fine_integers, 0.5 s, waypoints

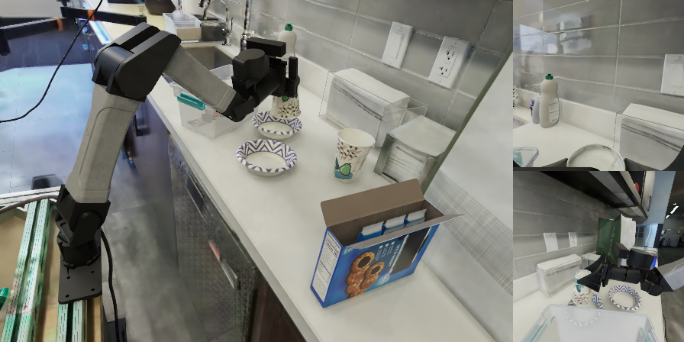R 545 264 165, 78 60 18, 60 -79 5, 63. Camera 111 -522 463, 35 75 -56, 92 -37 9
54507,26443,16496,-16540,-6145,-20151,6297

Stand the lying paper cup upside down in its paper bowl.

53912,27274,14966,-16695,-6183,-19524,6237
